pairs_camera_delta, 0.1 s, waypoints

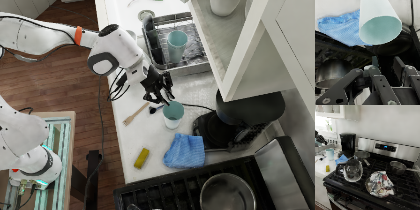R 43 -19 1047, 58 62 53, 59 -76 26, 31. Camera 1136, 0 -45 -89

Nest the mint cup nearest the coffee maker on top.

position x=-8 y=+31 z=+5 rotation rx=-0.3 ry=+2.4 rz=+2.9 grip=-1
